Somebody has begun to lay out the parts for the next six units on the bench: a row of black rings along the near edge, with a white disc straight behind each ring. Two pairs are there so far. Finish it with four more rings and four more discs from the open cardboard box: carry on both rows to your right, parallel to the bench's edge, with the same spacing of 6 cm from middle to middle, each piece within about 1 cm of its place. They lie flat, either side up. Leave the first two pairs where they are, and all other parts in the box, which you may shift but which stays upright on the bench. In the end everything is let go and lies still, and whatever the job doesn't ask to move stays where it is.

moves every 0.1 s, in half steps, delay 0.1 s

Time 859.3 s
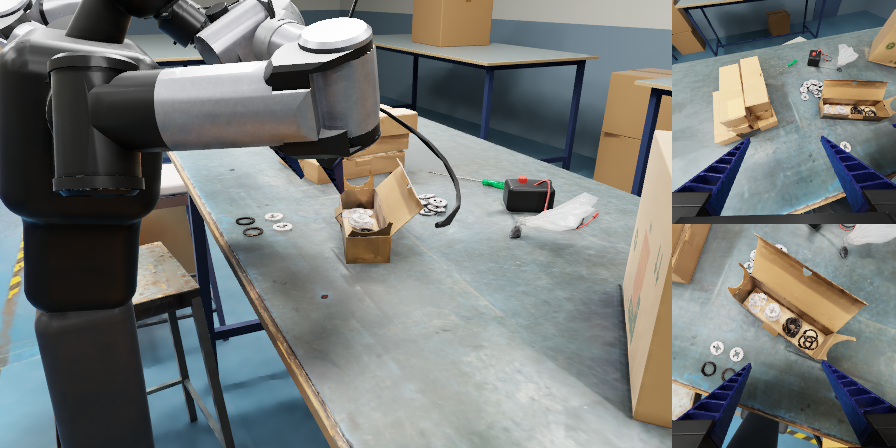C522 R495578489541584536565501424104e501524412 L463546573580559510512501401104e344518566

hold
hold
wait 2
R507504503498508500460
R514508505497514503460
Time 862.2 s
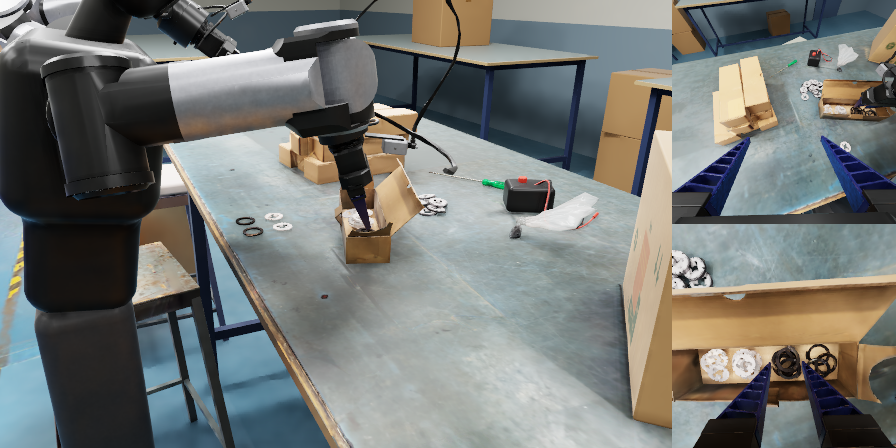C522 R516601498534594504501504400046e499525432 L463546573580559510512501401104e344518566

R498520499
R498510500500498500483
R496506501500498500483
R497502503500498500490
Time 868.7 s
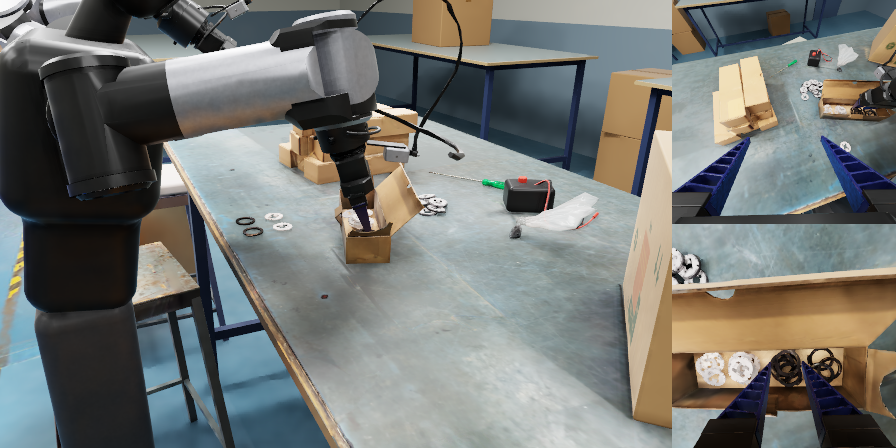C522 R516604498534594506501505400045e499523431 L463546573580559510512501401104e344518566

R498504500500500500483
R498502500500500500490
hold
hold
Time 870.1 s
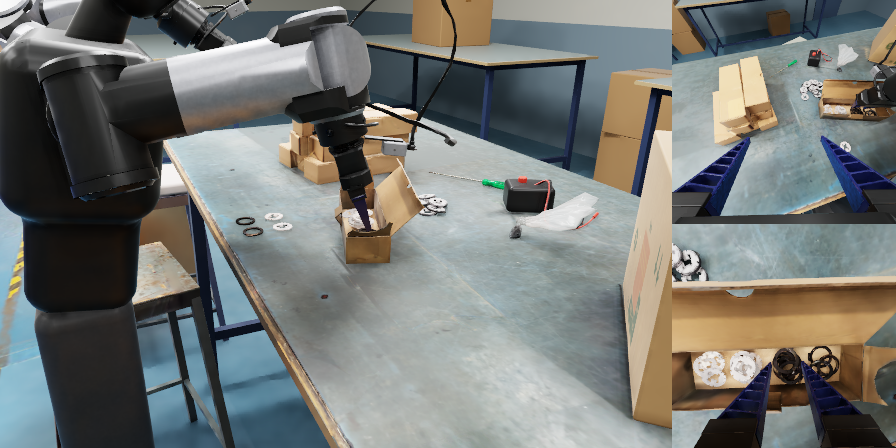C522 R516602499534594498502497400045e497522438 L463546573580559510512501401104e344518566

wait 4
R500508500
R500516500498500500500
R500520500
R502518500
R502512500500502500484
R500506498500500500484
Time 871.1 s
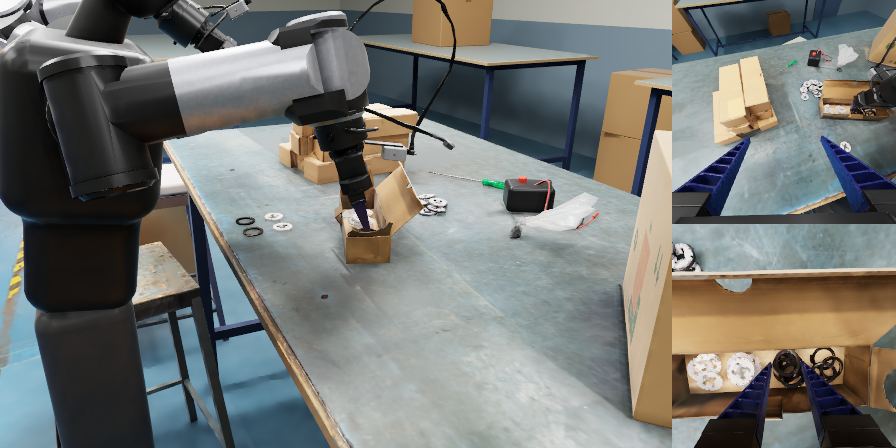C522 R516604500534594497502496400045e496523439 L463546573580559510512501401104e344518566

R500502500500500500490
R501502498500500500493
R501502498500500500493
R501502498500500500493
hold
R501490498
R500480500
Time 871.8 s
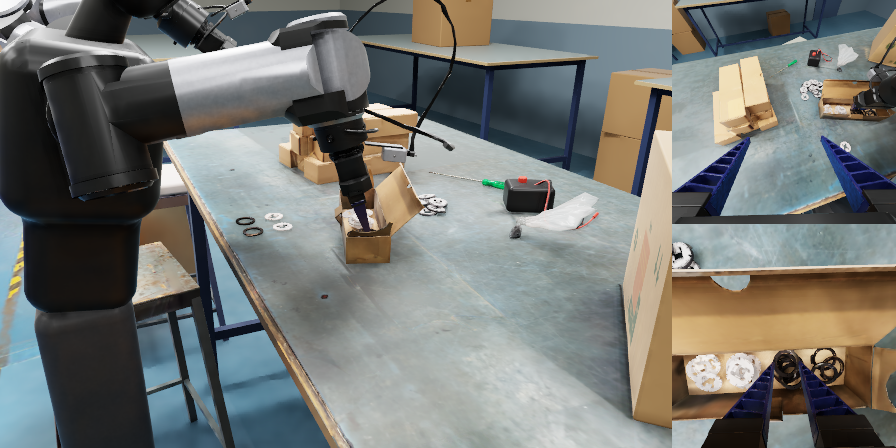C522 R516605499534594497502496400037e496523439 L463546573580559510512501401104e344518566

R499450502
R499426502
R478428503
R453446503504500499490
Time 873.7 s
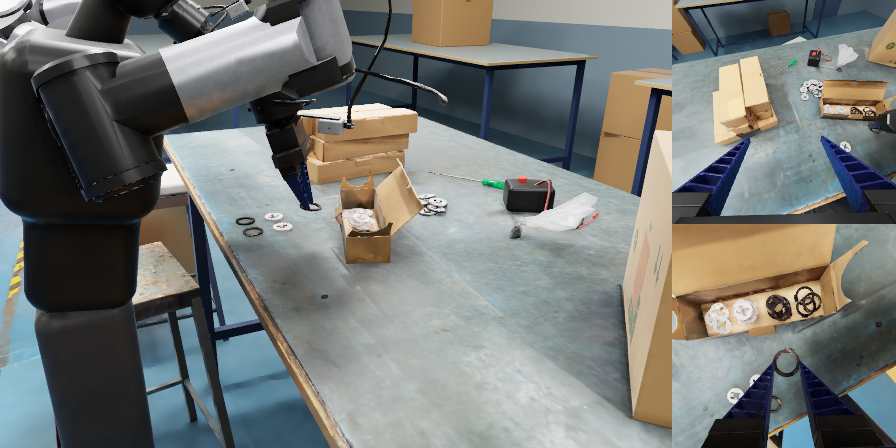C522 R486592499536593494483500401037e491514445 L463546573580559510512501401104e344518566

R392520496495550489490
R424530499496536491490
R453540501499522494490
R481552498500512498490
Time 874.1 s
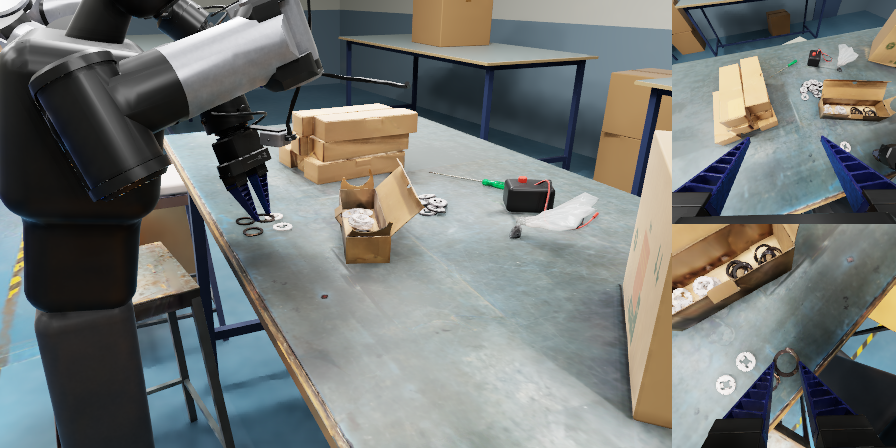C522 R467598498538590480455500411037e481515461 L463546573580559510512501401104e344518566

R494562499
R502548500e496516509
R502530500e495508505
R504510501500502498514
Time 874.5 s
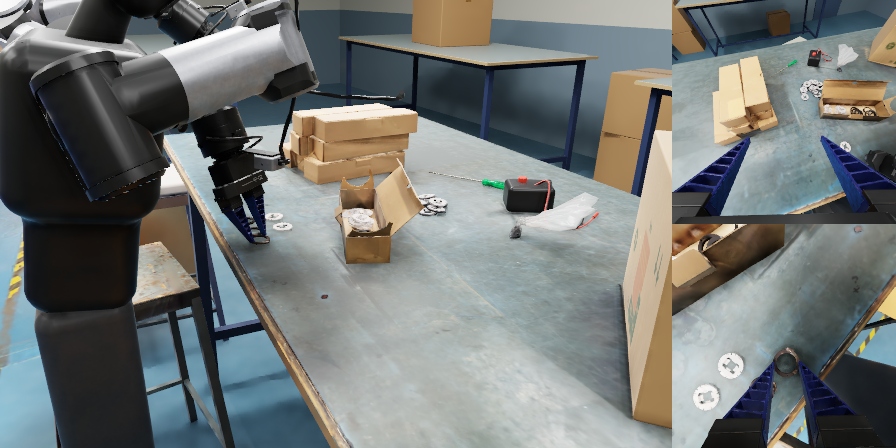C522 R465608498538590479452500412037e480520464 L463546573580559510512501401104e344518566

R500504500500500500510
R500502500500500500507
hold
hold
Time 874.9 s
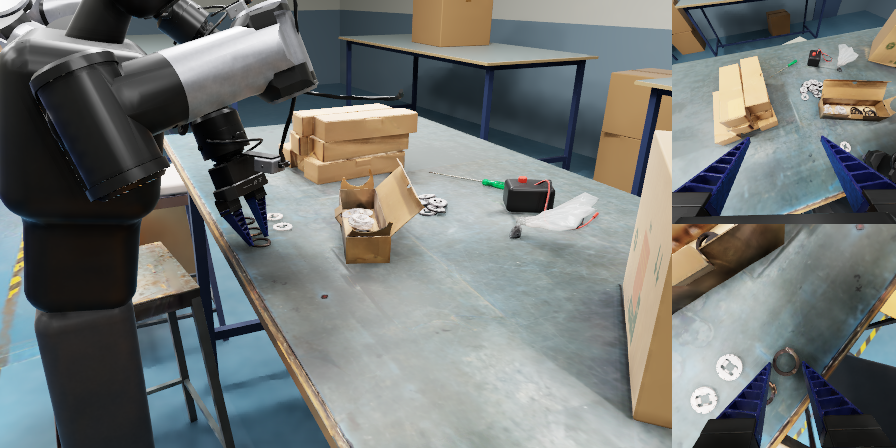C522 R465608498538590479452500412046e479520464 L463546573580559510512501401104e344518566

hold
R504488501
R505474503
R529466512500488502500
R552468521501476506500
R579464531504468507500
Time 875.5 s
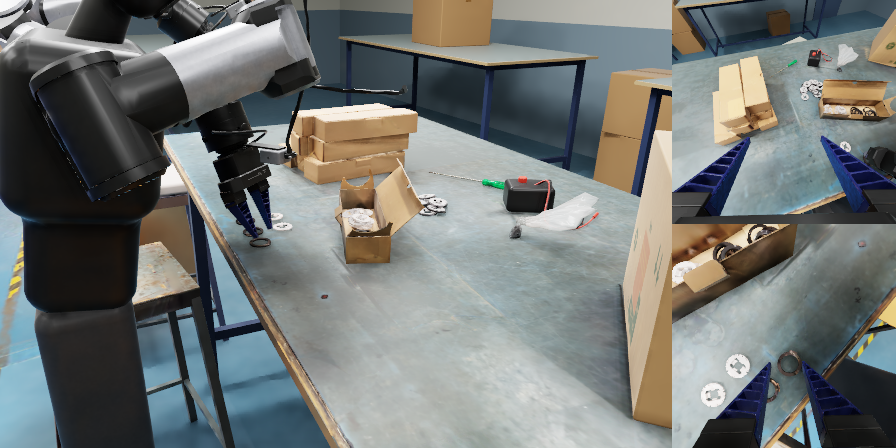C522 R469604499538590481459498409046e481518461 L463546573580559510512501401104e344518566

R593460538504462507500
R601458538504460507500
R601458538502460510500
R603464538504470507500
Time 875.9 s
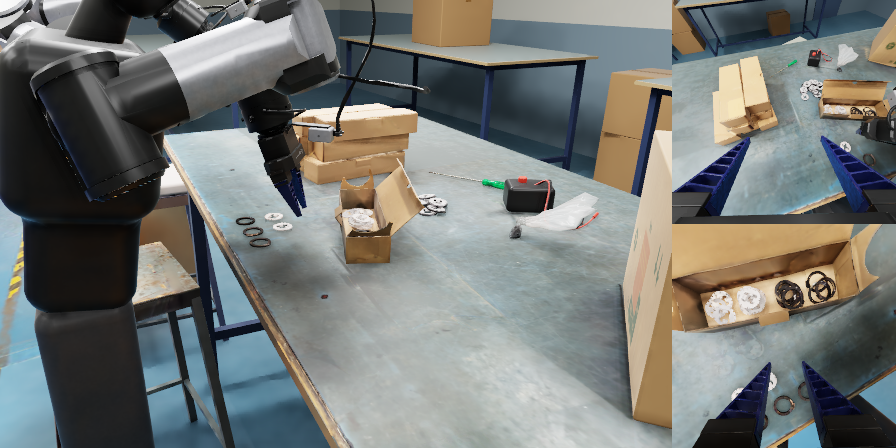C522 R488596506537593494489498401046e487515453 L463546573580559510512501401104e344518566

R604472539503480505500
R594492533503490503500
R587506531
R554522518
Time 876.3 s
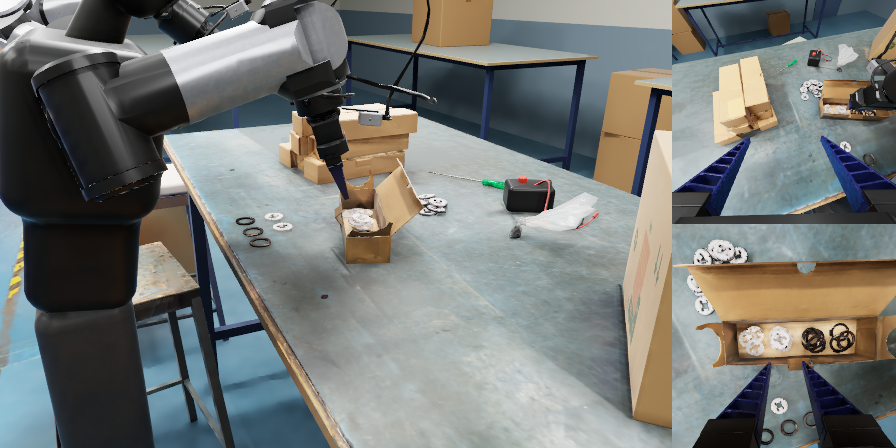C522 R506592513534594500503499400046e490516450 L463546573580559510512501401104e344518566

R529528510e499532515
R509520504e500522508
R500508502
hold
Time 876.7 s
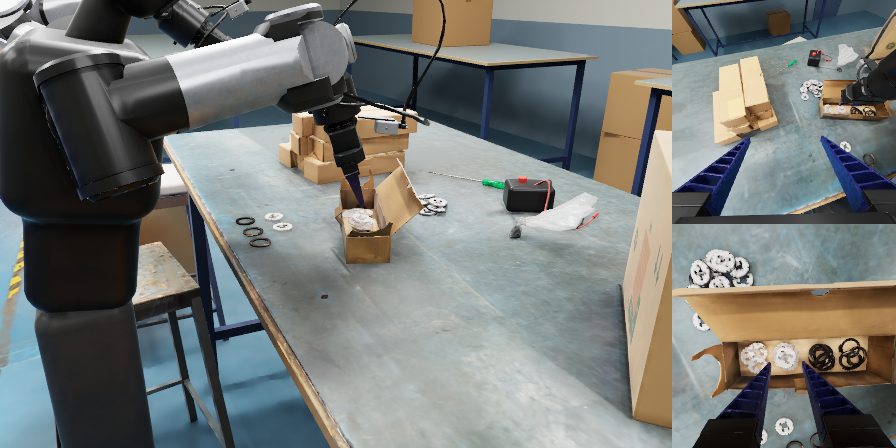C522 R514596516534594500502500400046e489521452 L463546573580559510512501401104e344518566

hold
hold
R498514500
R498530500498500500500
R498536499
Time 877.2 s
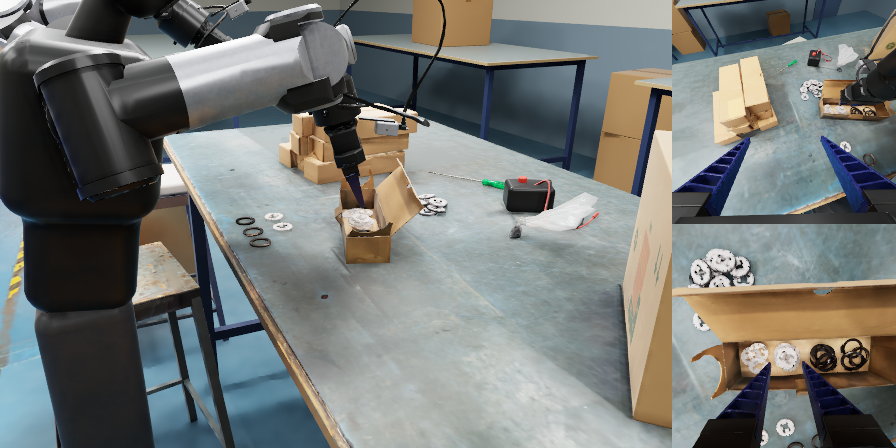C522 R514598516534594500502500400046e489522452 L463546573580559510512501401104e344518566

R500532498
R501524498
R500520498
R498512500500500500482
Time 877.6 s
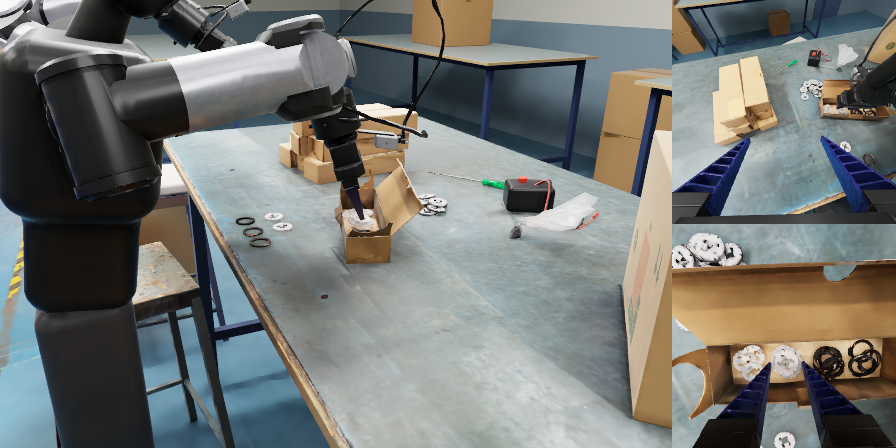C522 R514603516534594500502499400046e489525453 L463546573580559510512501401104e344518566

R498506500500500500482
R498502500500500500490
R500502500500500500493
R500502500500500500493
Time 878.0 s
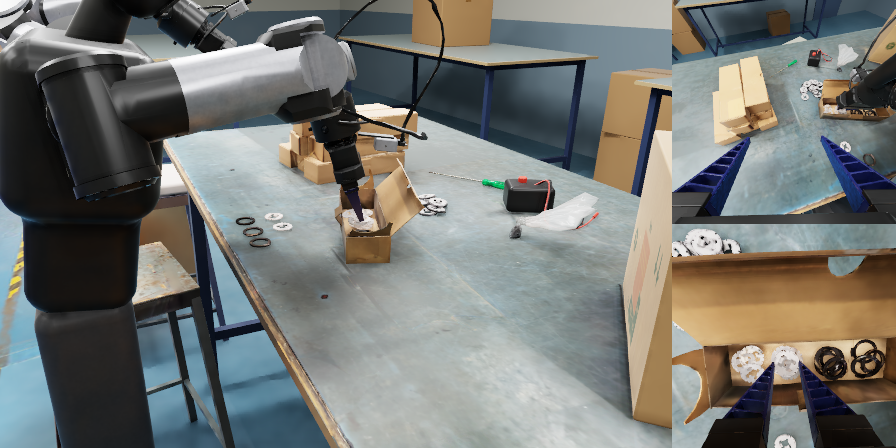C522 R514604516534594499502499400036e489525453 L463546573580559510512501401104e344518566

R500502500500500500493
R500490500
R500480500
R500452500
R502428500
R480432494
R459448485
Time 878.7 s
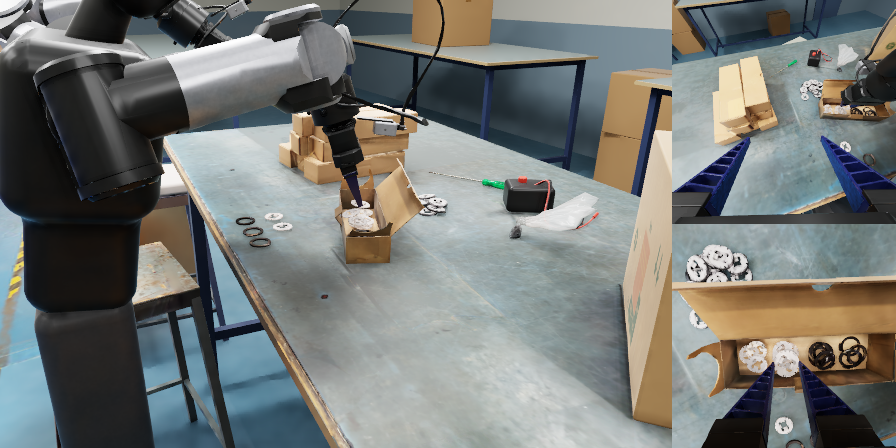C522 R512595515534594499501499400036e489521453 L463546573580559510512501401104e344518566

R432474475
R417490470
R432500475
R459498485502498500490
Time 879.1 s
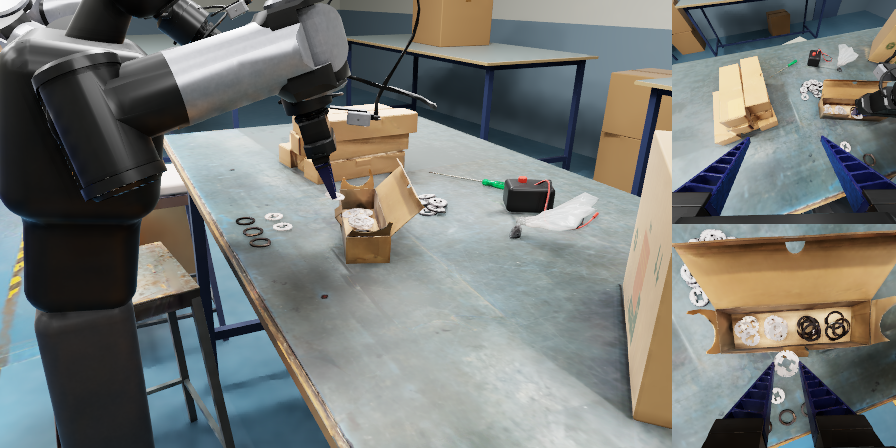C522 R499591511534594499501499400036e490516449 L463546573580559510512501401104e344518566

R484496491
R496496499
R502494501
R502494501
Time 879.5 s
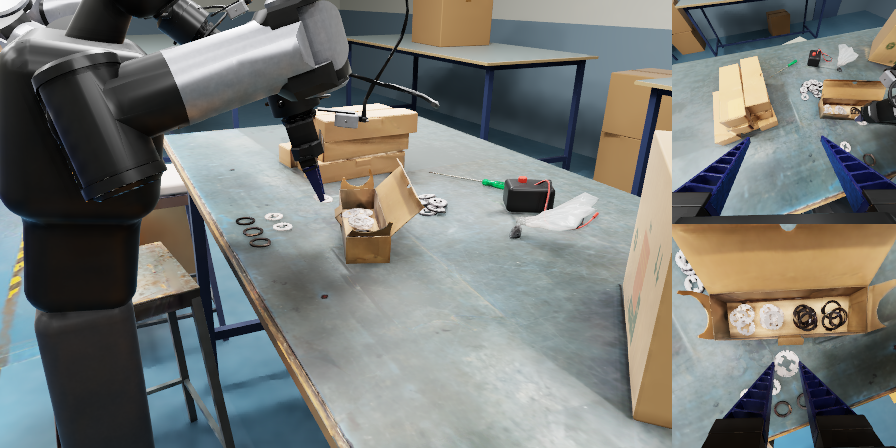C522 R495591509534594500501500400036e491515448 L463546573580559510512501401104e344518566

R502496501
R504496499
R504496499
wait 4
R489504496499500496490
R475508491500500492490
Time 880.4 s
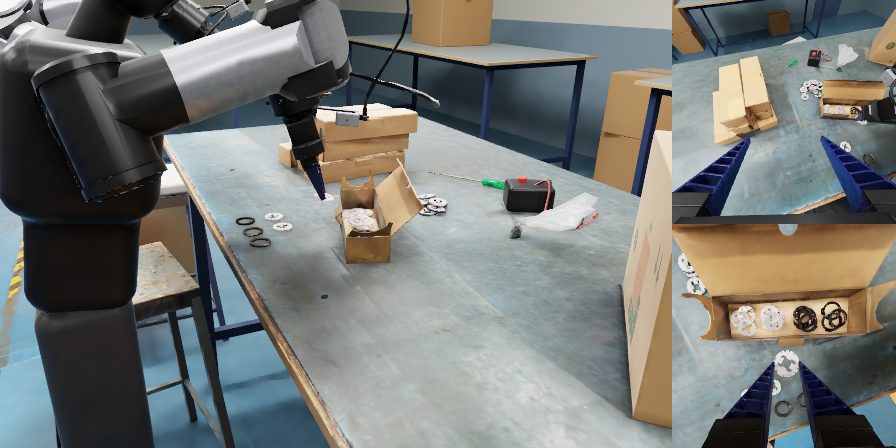C522 R495591509534594500501500400036e490515448 L463546573580559510512501401103e344518566

R448520481499498480490
R426528472499496471490
R430546473496492476490
R450558479498494482490
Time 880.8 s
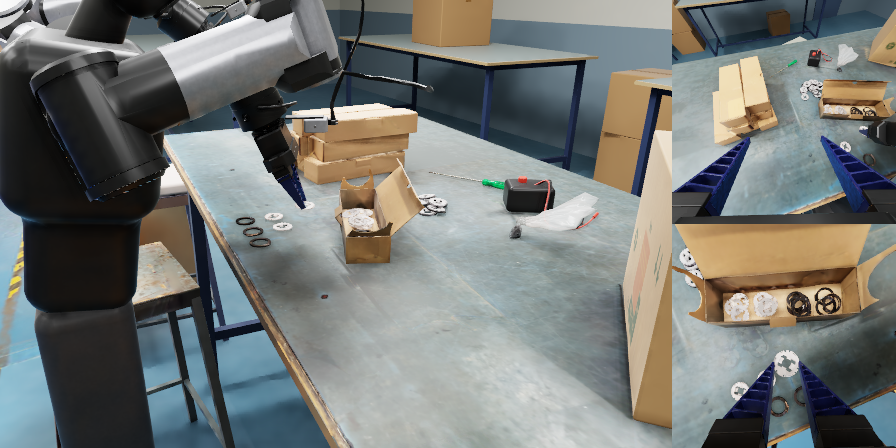C522 R485595505547588501500501400036e488514452 L463546573580559510512501401103e344518566

R476562487498498490490
R490558494
R499542496
R500528498
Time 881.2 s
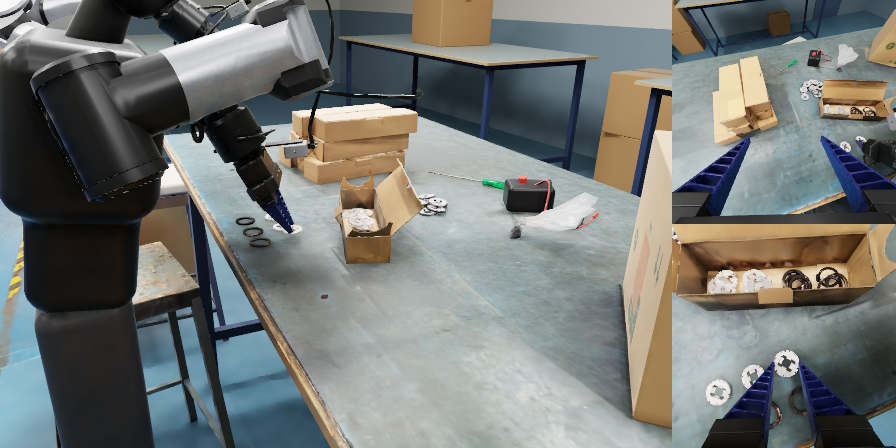C522 R480606504553585501502500400036e485518457 L463546573580559510512501401103e344518566

R500514500500500500514
R498506499500500500509
R498504499500500500506
R498504499
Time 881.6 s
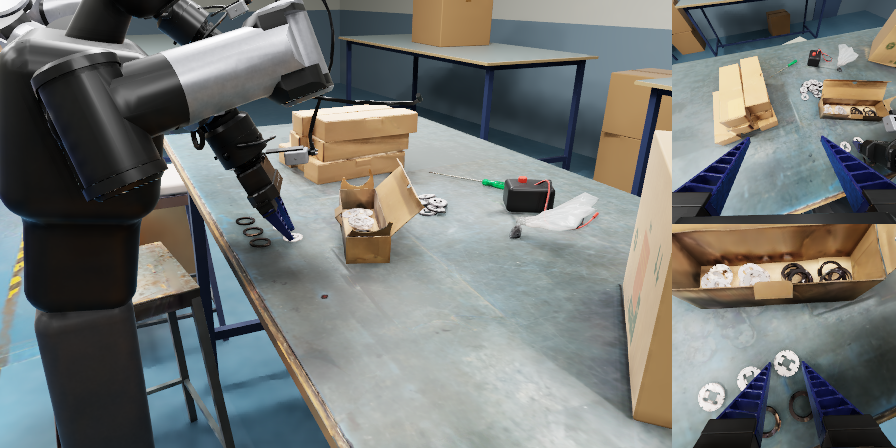C522 R480608503553585501501500400046e485520458 L463546573580559510512501401103e344518566

hold
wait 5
R502486500
R506470501
R536452496508496515500
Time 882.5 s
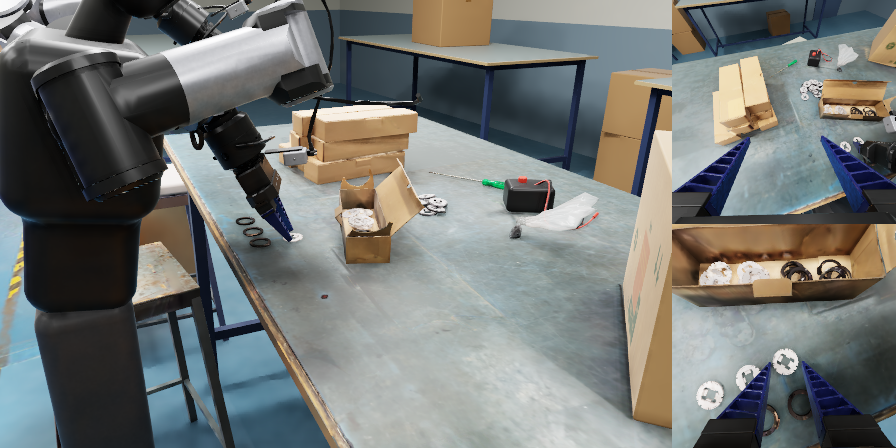C522 R480607503553585501502500400046e486519455 L463546573580559510512501401103e344518566

R560446492515490527500
R587440484521490536500
R592436481523486544500
R604458480517496527500
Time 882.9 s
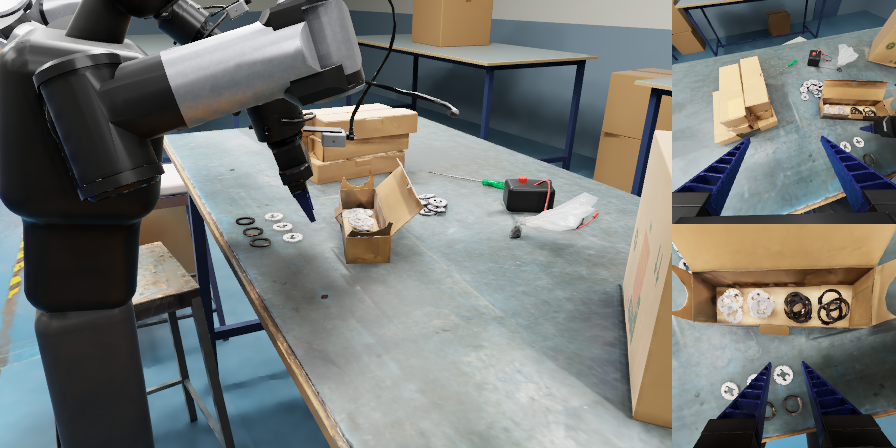C522 R493596501532594514511511401046e496516435 L463546573580559510512501401103e344518566

R607486483508504506500
R567516486
R539528491
R513520495
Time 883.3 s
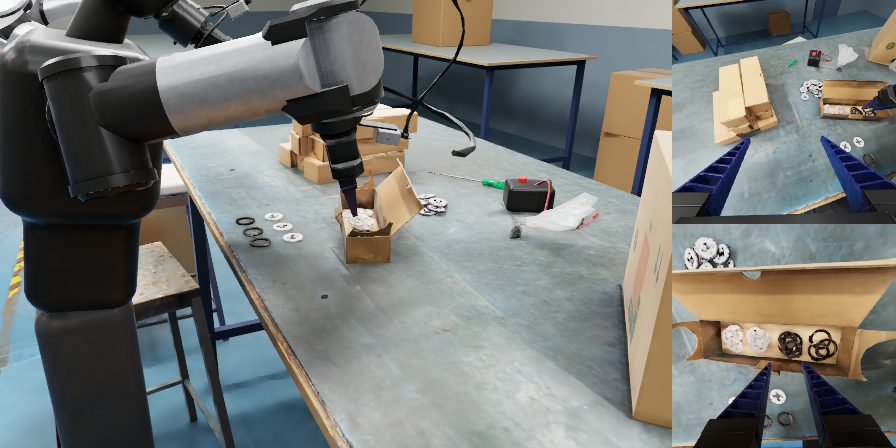C522 R509594498526595519511517402046e499518421 L463546573580559510512501401103e344518566

R506506499
hold
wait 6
R500516500
R500534500
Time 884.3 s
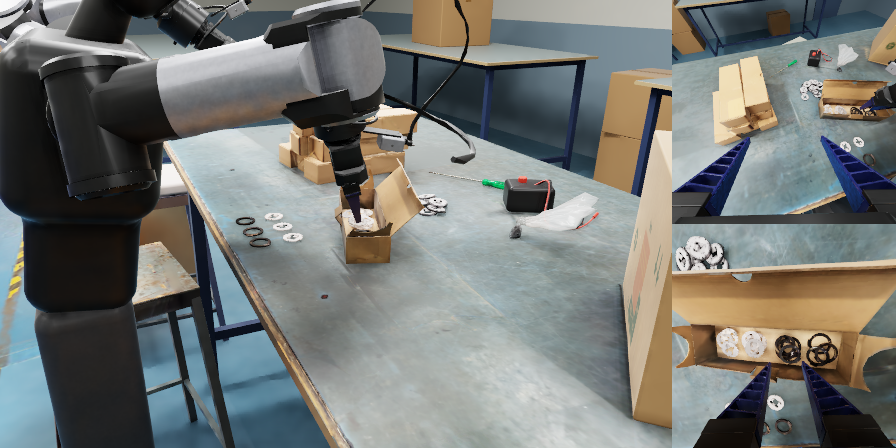C522 R511596498526595518510516402046e500519421 L463546573580559510512501401103e344518566

R500546498
R498544499
R498532499
R499524496
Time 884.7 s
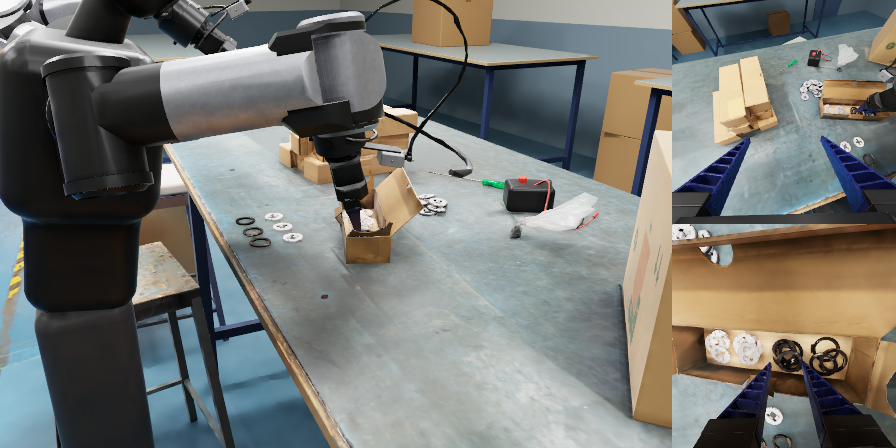C522 R511604498526595519510517402046e500523422 L463546573580559510512501401103e344518566

R500512498500500502483
R500506498500500502483
R500502498500502500490
R500502498500502500493
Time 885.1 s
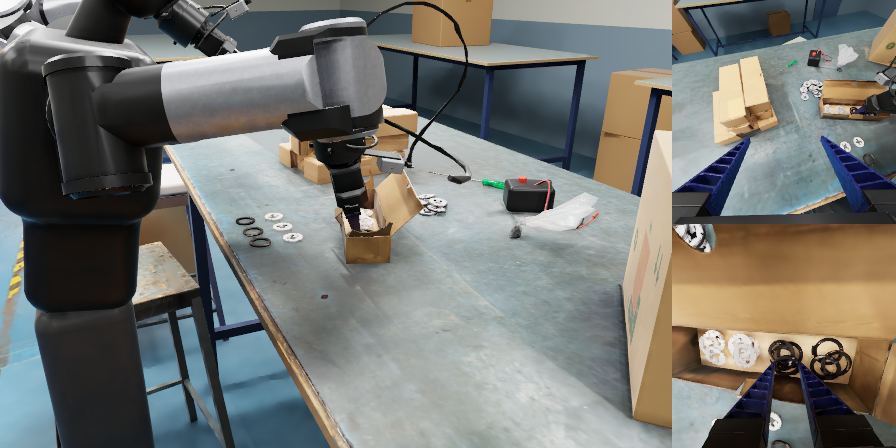C522 R511606498525595519510517402036e501524422 L463546573580559510512501401103e344518566

R499502496500500500493
R499502496500500500493
hold
hold
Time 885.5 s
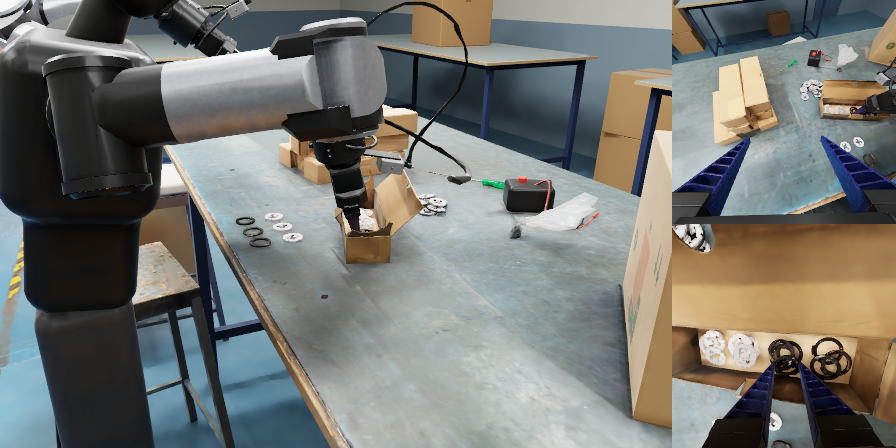C522 R511606498525595520510517402036e501524422 L463546573580559510512501401103e344518566

R501490498
R501480498
R507450503
R509426504
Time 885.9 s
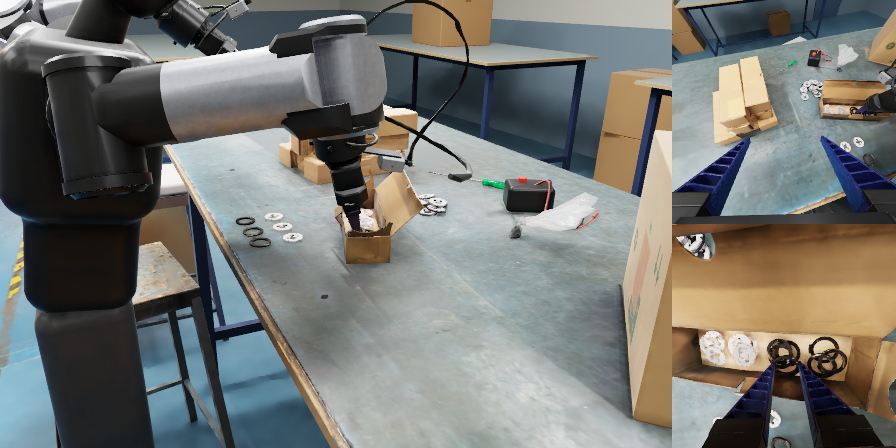C522 R511605497525595519509517402036e500523421 L463546573580559510512501401103e344518566

R496424501498500499490
R476436493491500498490
R443464485483500498504
R417488480477498497500
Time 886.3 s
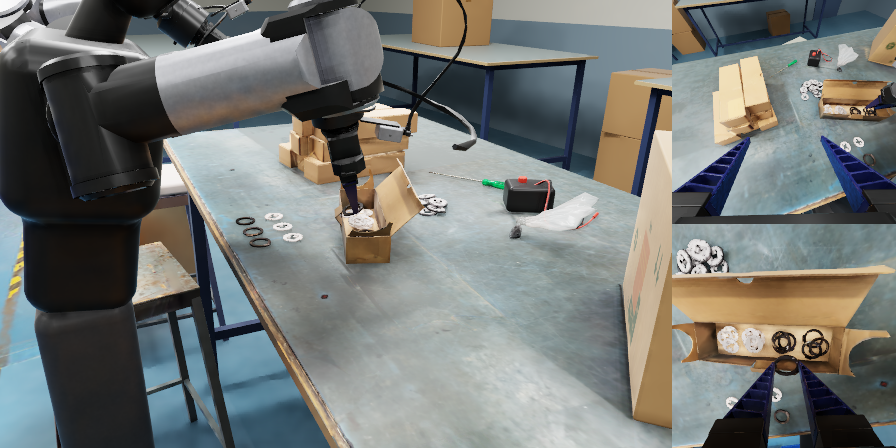C522 R509592496525596515509513401036e499516422 L463546573580559510512501401103e344518566

R430500483481496498490
R456498488489498498490
R480498494496498499504
R490500500
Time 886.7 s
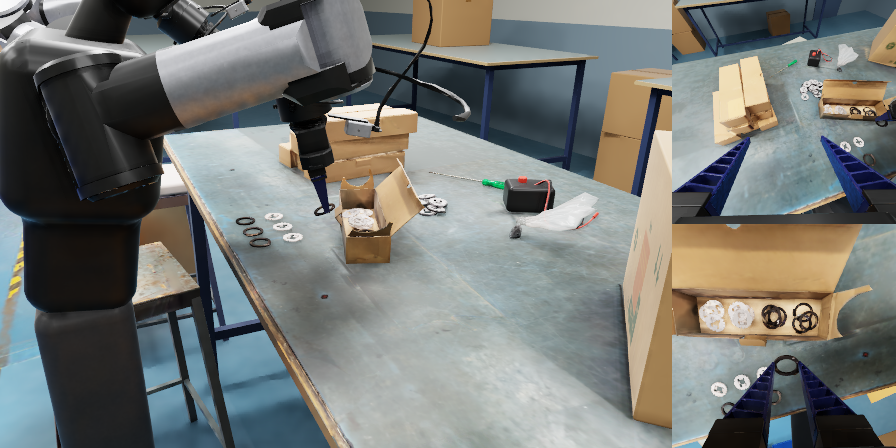C522 R496591492526596503509500400036e497513429 L463546573580559510512501401103e344518566

R499498502500500500490
hold
R499498502500500500504
hold
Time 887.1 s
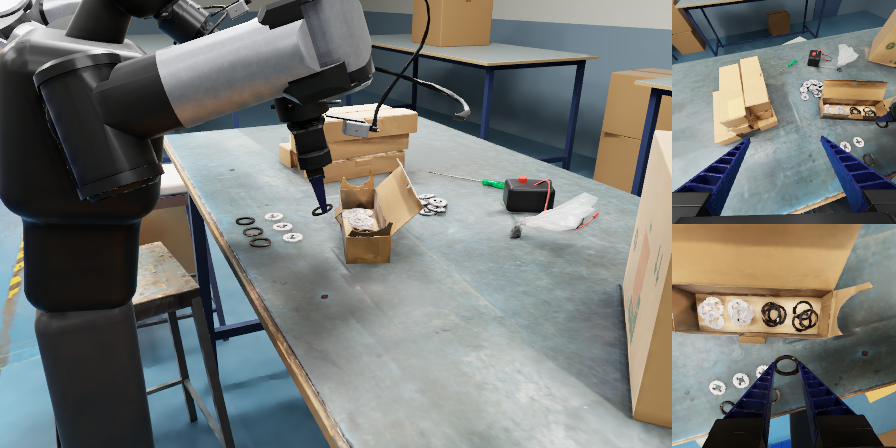C522 R496591492526596503510500401036e497513429 L463546573580559510512501401103e344518566

R499500502500500500490
R500500500
R500498500500500500504
hold
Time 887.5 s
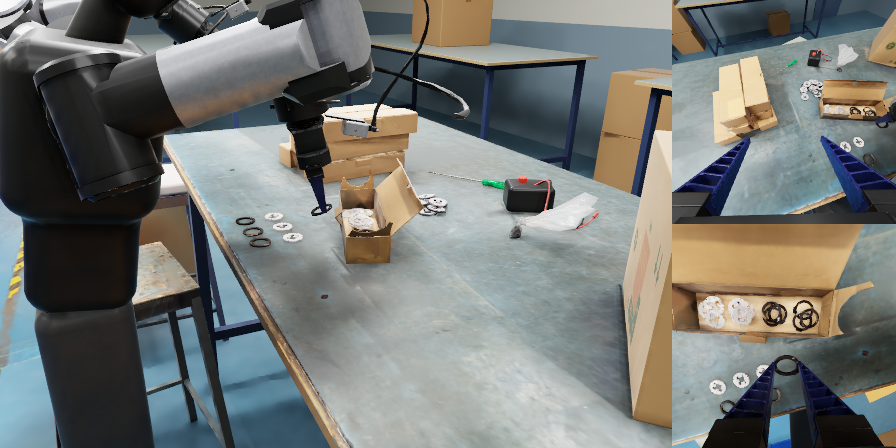C522 R495591492526596503510500401036e497513430 L463546573580559510512501401103e344518566

R485504495499500504490
R469508489498500509490
R432518475498500519504
R404524465498500527500
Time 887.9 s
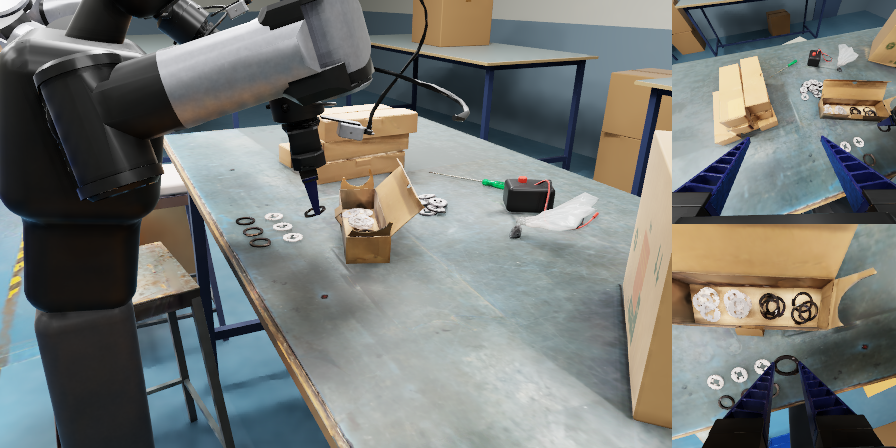C522 R490592491522598502510499400036e497513429 L463546573580559510512501401103e344518566

R405534465496498528490
R419542470498498525490
R453558482499500515504
R484570491
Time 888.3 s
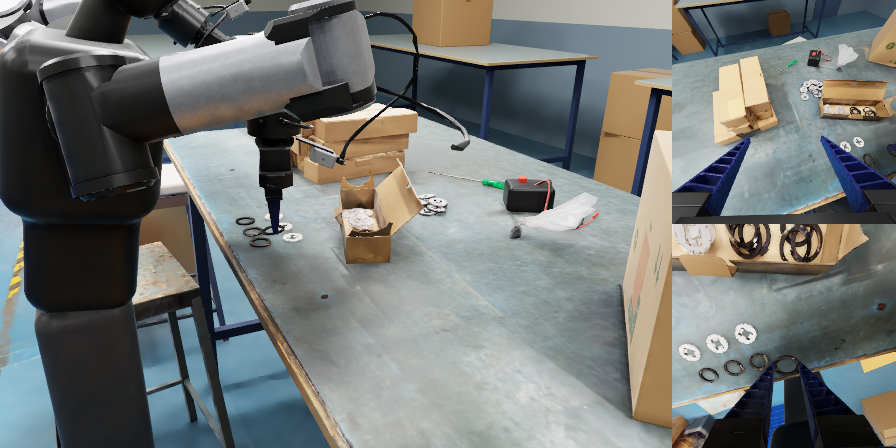C522 R474599485504600500510500400036e499518427 L463546573580559510512501401103e344518566

R493554496498498500490
R495532495
R498514499500500500514
R498508499500500502509
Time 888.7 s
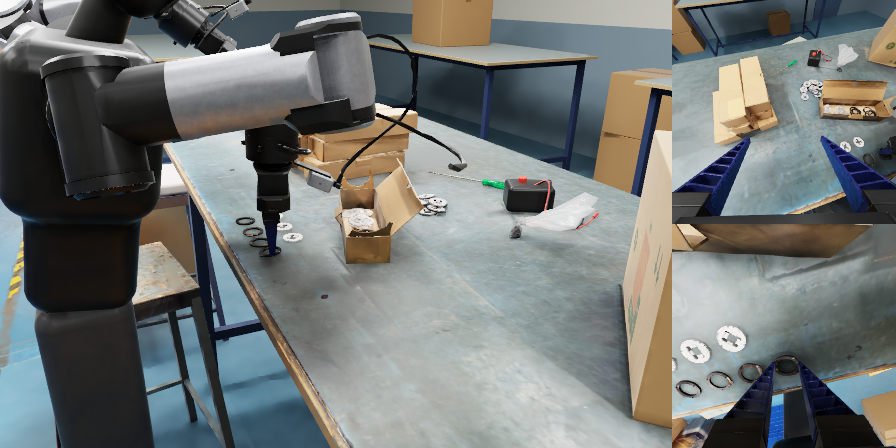C522 R472608484504600500510500400037e500523427 L463546573580559510512501401103e344518566

R498502499500498502506
R500502498
hold
hold
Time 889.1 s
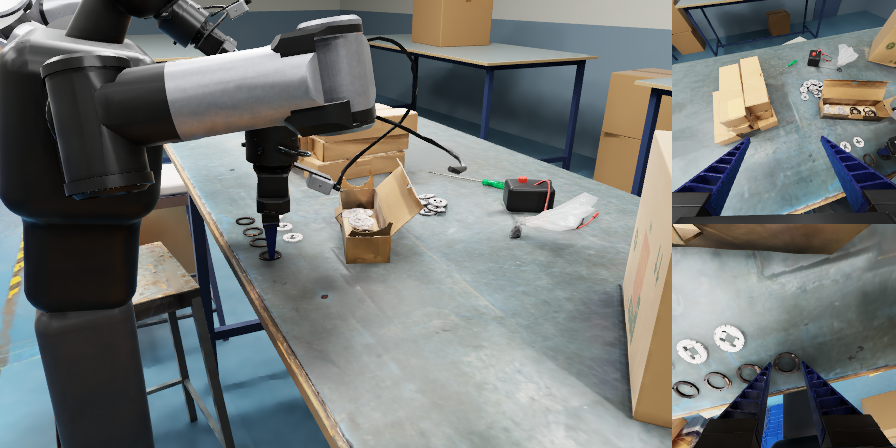C522 R472609484503600500511500401045e500523427 L463546573580559510512501401103e344518566

R502488501
R503476503
R525466521506500492500
R543466535511498485500
R565462551515496478500
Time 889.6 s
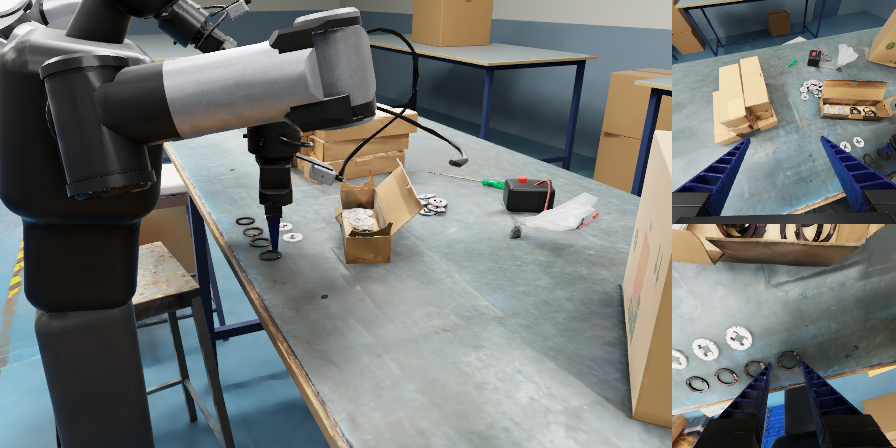C522 R475604486506600502511502401045e499521427 L463546573580559510512501401103e344518566

R580458561519496475500
R585454566520496473500
R583454567520496473500
R583464567514496480500
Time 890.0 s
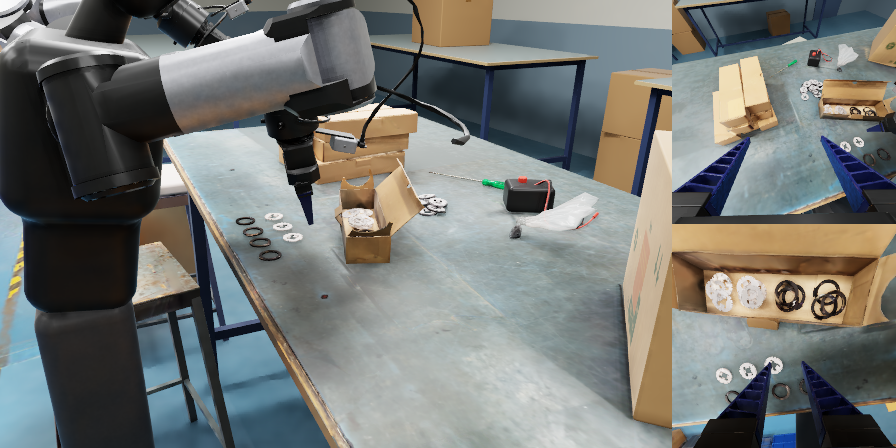C522 R491596499524596516515512402045e498517428 L463546573580559510512501401103e344518566

R586474568509498488500
R578492562505500495500
R570508553
R543524533
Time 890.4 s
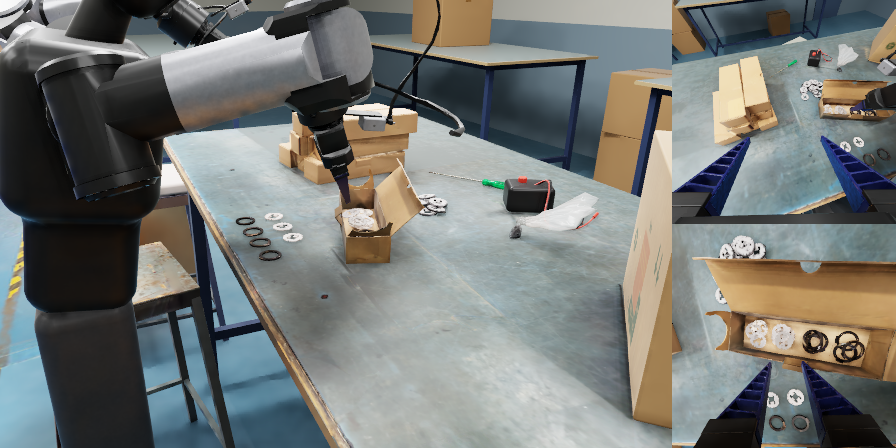C522 R507592512531593522519517403045e497517433 L463546573580559510512501401103e344518566

R522530515
R507520504
R502508501
hold
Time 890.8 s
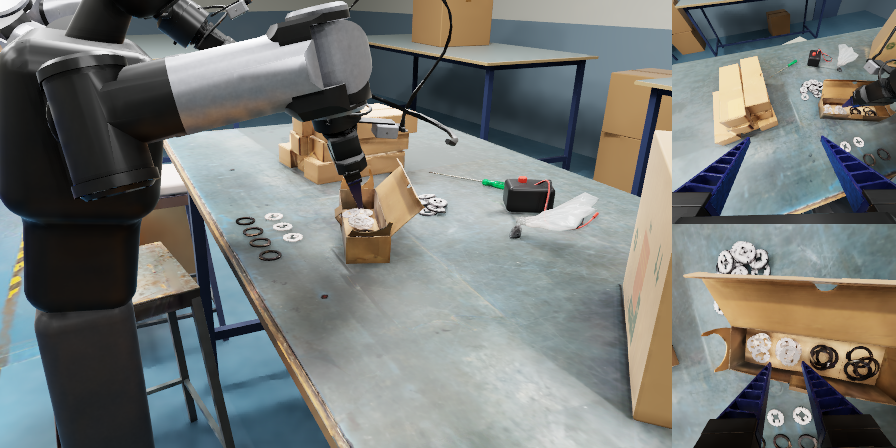C522 R512596515530593522518517403045e497520436 L463546573580559510512501401103e344518566

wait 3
R498518500498506500500
R498534500496512499500
R498540499496512499500
R501536498496510501500
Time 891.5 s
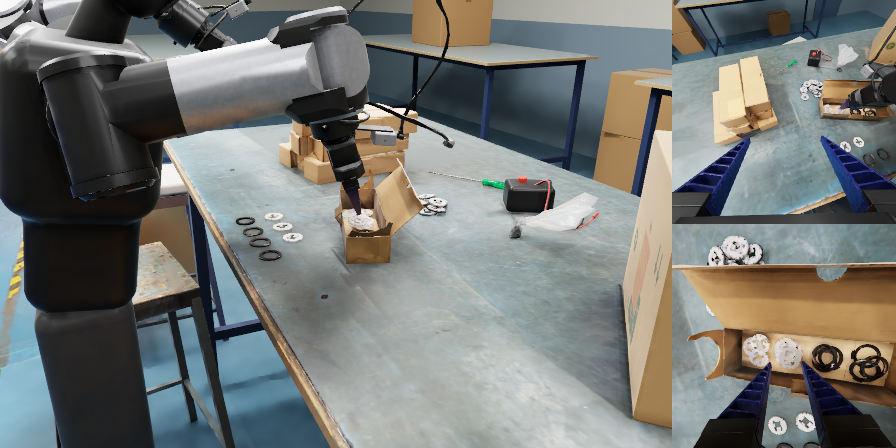C522 R512600515532593519513515402045e496522439 L463546573580559510512501401103e344518566

R501528498
R500520500
R500510500500500500484
R500504500500500500484
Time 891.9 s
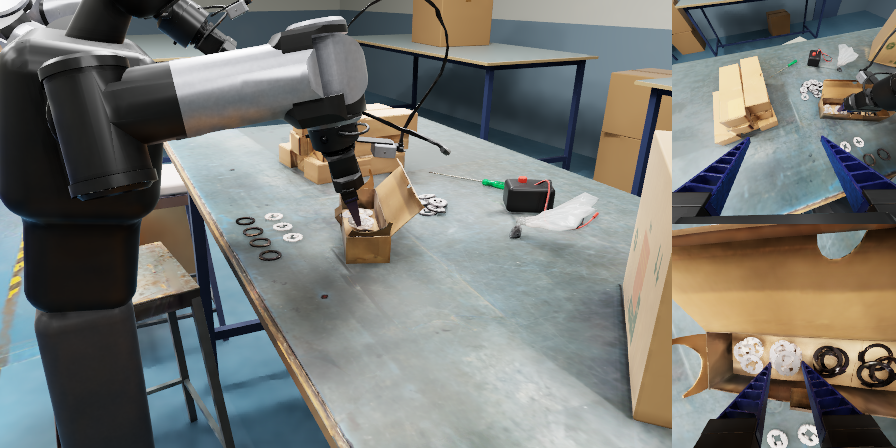C522 R512605515532593516510514401042e496525440 L463546573580559510512501401103e344518566

R500500500500500500490
R500500500500500500493
R500500500500500500493
R500500500500500500493
R500490500
R500478500
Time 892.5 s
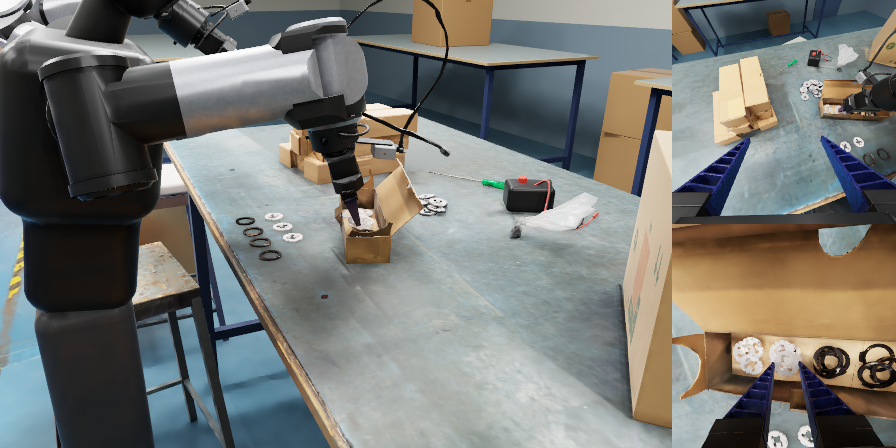C522 R512605515532593516510514401036e496524440 L463546573580559510512501401103e344518566

R504448501
R508426500
R490428492498502499490
R467442481491502498490
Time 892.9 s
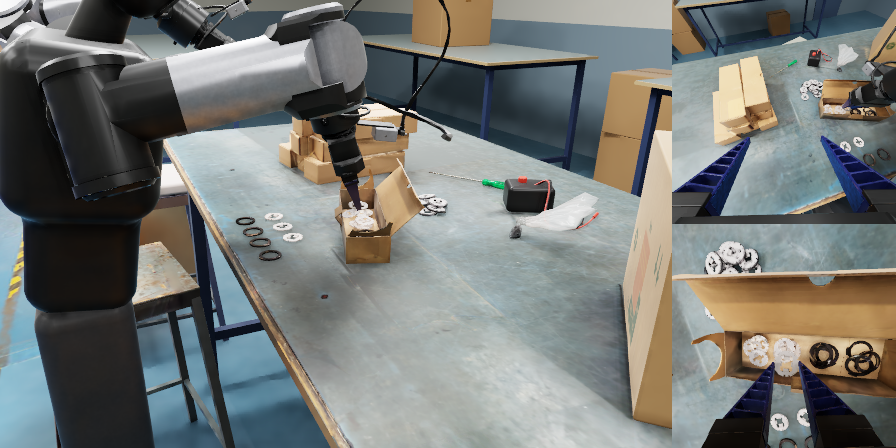C522 R512596514532594515510513401036e495520440 L463546573580559510512501401103e344518566

R435470468485498497490
R419490459483498498490
R431502467485496499490
R458500479489496498490
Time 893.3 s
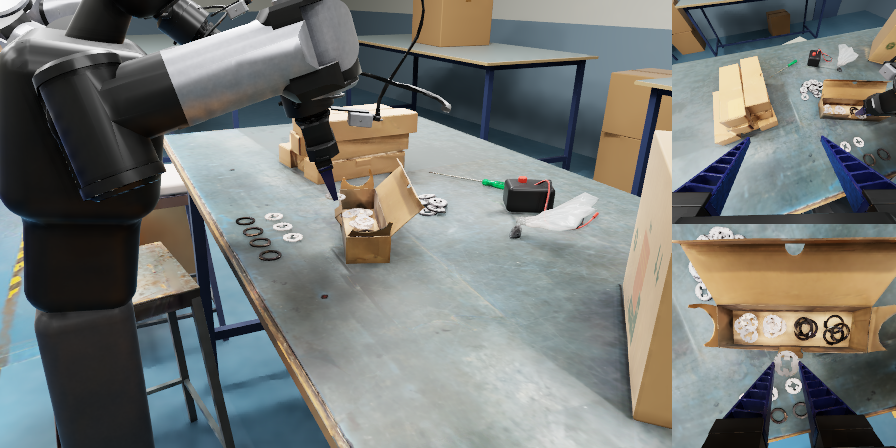C522 R499590508533594506509503400036e493514442 L463546573580559510512501401103e344518566

R481500490
R493500497
hold
hold
